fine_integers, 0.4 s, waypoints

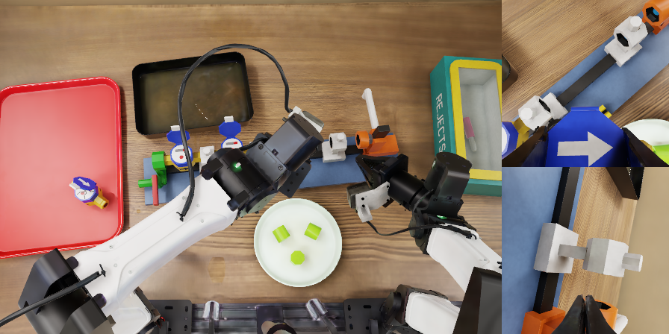R 306 -196 88, 69 55 -47, 42 23 88, 2. L 279 -32 192, 49 -29 -83, -55 -83 -4, 44. Camera 24 35 906, 31 0 -95, -1 -100 0
30589,-19582,8811,11217,21162,13211,234,27857,-3242,19154,27486,-8452,8656,4440

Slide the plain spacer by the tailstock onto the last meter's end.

31024,-21455,5290,13129,21123,12301,116,29903,-3542,17405,28283,-5028,11368,3258
